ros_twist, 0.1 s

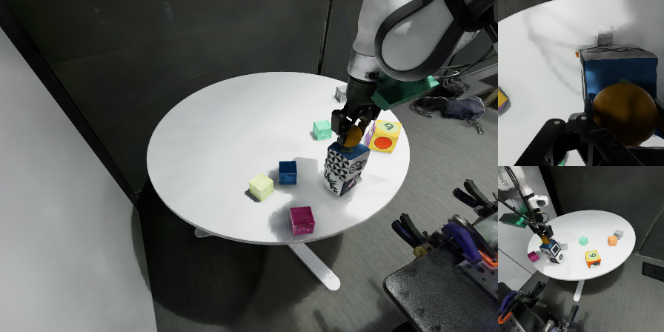R 483 142 190, -1 2 -100, -3 100 2, 56. Camera 139 553 602, 66 -24 -71, -42 -90 -8

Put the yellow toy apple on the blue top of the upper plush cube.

twist: {linear: {x: 0.000, y: 0.000, z: 0.000}, angular: {x: 0.00, y: 0.00, z: 0.00}}
gripper: {position: 0.016}
